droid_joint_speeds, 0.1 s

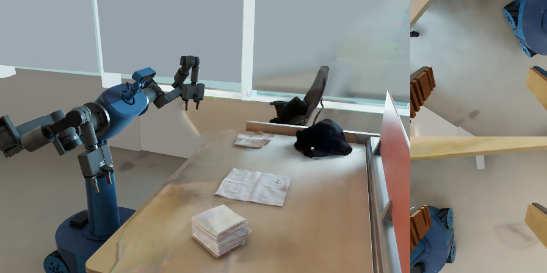R joints 76 -6 -115 96 107 20, 425 -499 149, 21 0 -98, -2 -100 0, 68. L joints -91 7 -115 -124 132 -9, 357 492 197, -12 1 -99, -60 -80 6, 68. Base. Camera 1310 -1592 844, -36 87 -34, 92 38 0

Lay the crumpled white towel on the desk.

[0.00, 0.00, 0.00, 0.00, 0.00, 0.00, 0.00, 0.00, 0.00, 0.00, 0.00, 0.00, 0.00, 0.00, 0.047, -0.018, -0.02]
